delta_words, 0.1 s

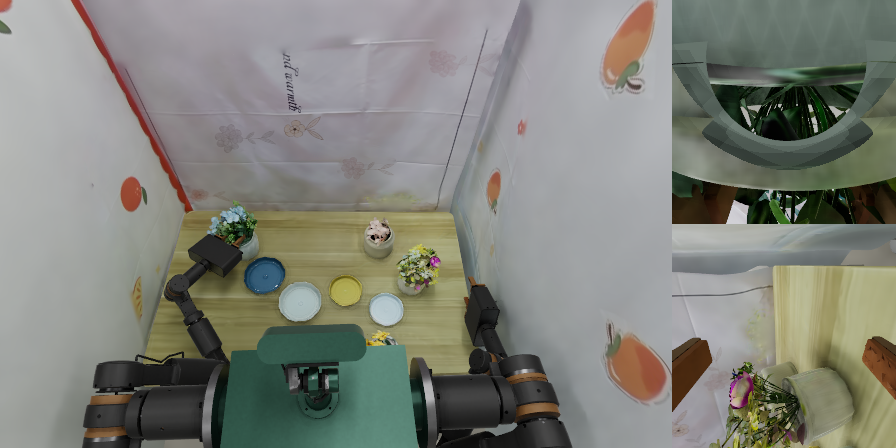R 369 1091 502, -3 39 92, -1 92 -39, 72. L -355 1104 715, 49 23 84, -86 0 51, 34. Camera 1209, -2 83 56, 100 2 0

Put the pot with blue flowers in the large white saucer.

R right 2 down 1 near 1 tipaway 0 L up 15 tipaway 0 close 6
